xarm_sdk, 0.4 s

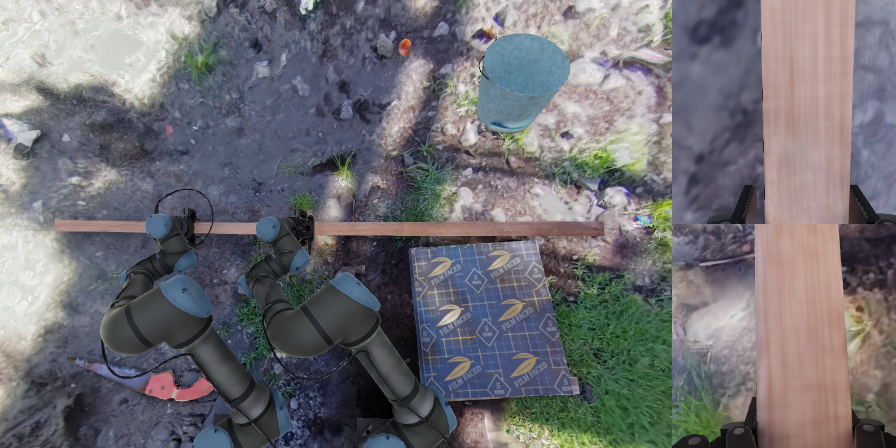R 712 51 82, 33 -28 -90, -94 1 -35, 48. L 706 470 108, 34 5 -94, 94 -1 34, 59. Camera 149 -199 1563, 36 9 -93, 3 -100 -9
right.set_servo_cartesian([711.9, 51.0, 82.2, -159.1, -15.0, -96.0])
right.set_gripper_position(462)
left.set_servo_cartesian([705.5, 470.1, 107.7, 160.0, -3.1, 90.4])
left.set_gripper_position(576)

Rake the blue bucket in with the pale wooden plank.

right.set_servo_cartesian([713.0, 50.7, 96.2, -159.1, -15.0, -96.0])
right.set_gripper_position(69)
left.set_servo_cartesian([707.0, 469.8, 121.6, 160.0, -3.2, 90.4])
left.set_gripper_position(575)
